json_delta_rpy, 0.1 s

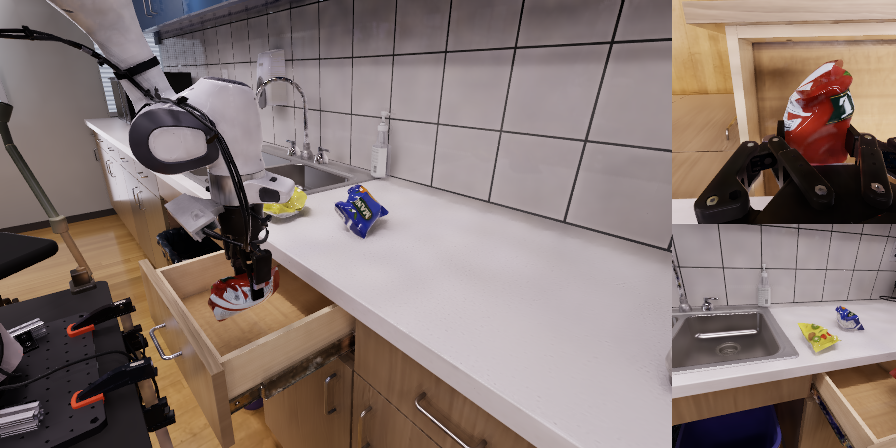R 399 -84 -12, 1 0 -100, -5 100 0, 58. Camera 193 -618 339, 55 74 -38, 80 -60 1

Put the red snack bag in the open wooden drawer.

{"arm": {"position": {"x": -0.5, "y": 0.1, "z": -7.4}, "grip": 0.66}}
